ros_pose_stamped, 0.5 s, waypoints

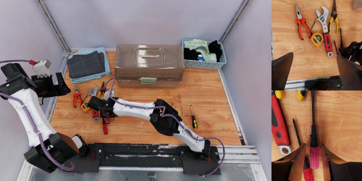R 208 200 24, 46 23 -86, 13 -97 -19, 31. L 237 392 244, 66 -15 -74, 1 -98 20, 88. Camera -114 12 854, 50 2 -86, 2 -100 -2
right_pose: {position: {x: 0.2085, y: 0.1998, z: 0.0242}, orientation: {x: -0.963, y: -0.040, z: -0.241, w: 0.109}}
right_gripper: {position: 0.0307}
left_pose: {position: {x: 0.2372, y: 0.3918, z: 0.2444}, orientation: {x: 0.932, y: 0.039, z: 0.348, w: 0.094}}
left_gripper: {position: 0.0878}

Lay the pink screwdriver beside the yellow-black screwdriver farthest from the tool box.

right_pose: {position: {x: 0.2063, y: 0.2004, z: 0.0174}, orientation: {x: -0.963, y: -0.041, z: -0.242, w: 0.107}}
right_gripper: {position: 0.0298}
left_pose: {position: {x: 0.2372, y: 0.3918, z: 0.2444}, orientation: {x: 0.932, y: 0.038, z: 0.348, w: 0.095}}
